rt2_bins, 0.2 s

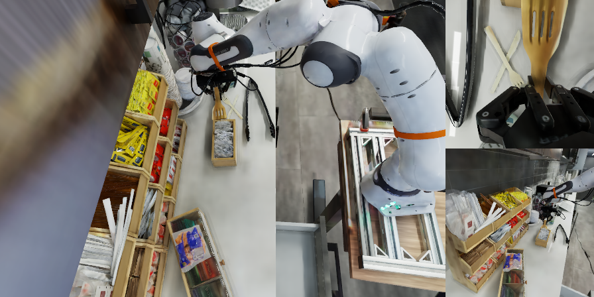R 617 -328 47, -4 18 -98, 98 22 0, 25. Camera 393 352 932, 17 -44 -88, -98 -14 -12

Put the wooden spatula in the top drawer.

0 127 134 140 136 130 128 255
